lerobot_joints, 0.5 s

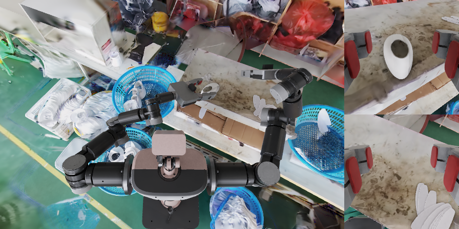R joints 6 69 -122 90 48 -125 -144, 544 -464 197, 67 0 -75, 0 -100 0, 106. L joints -149 -117 159 -73 -17 57 -37, 530 -220 77, 51 -74 -44, -83 -56 -1, 106. Camera -165 -9 1028, 47 0 -88, 0 -100 0
{"right_j1.pos": 5.9, "right_j2.pos": 68.8, "right_j3.pos": -122.3, "right_j4.pos": 89.9, "right_j5.pos": 48.1, "right_j6.pos": -124.8, "right_j7.pos": -144.2, "right_grip.pos": 100, "left_j1.pos": -149.4, "left_j2.pos": -117.3, "left_j3.pos": 159.2, "left_j4.pos": -73.2, "left_j5.pos": -16.5, "left_j6.pos": 56.8, "left_j7.pos": -37.3, "left_grip.pos": 100}

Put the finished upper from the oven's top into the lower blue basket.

{"right_j1.pos": 5.7, "right_j2.pos": 68.8, "right_j3.pos": -122.4, "right_j4.pos": 89.9, "right_j5.pos": 48.2, "right_j6.pos": -124.9, "right_j7.pos": -144.1, "right_grip.pos": 100, "left_j1.pos": -148.7, "left_j2.pos": -118.2, "left_j3.pos": 159.3, "left_j4.pos": -70.4, "left_j5.pos": -16.2, "left_j6.pos": 54.8, "left_j7.pos": -36.7, "left_grip.pos": 100}
